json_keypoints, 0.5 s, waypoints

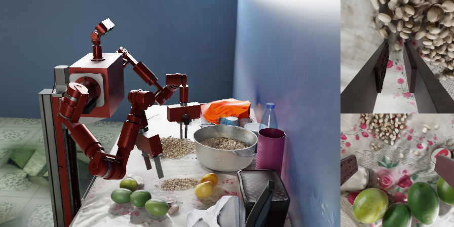R 317 -420 94, 22 2 -98, 56 -82 11, 94. L 390 112 12, 0 0 -100, -90 -43 0, 17. Camera 521 -1775 826, -10 93 -34, 99 10 0
{"right": {"points": [290.9, -422.2, 210.9, 285.5, -373.5, 87.5, 349.4, -467.0, 100.4]}, "left": {"points": [389.5, 111.3, 132.1, 373.3, 103.7, 12.0, 406.6, 119.4, 12.1]}}

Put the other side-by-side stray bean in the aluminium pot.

{"right": {"points": [291.0, -422.3, 210.8, 285.4, -373.6, 87.4, 349.3, -467.1, 100.2]}, "left": {"points": [390.8, 110.7, 144.8, 381.7, 106.9, 24.8, 399.8, 115.4, 24.9]}}
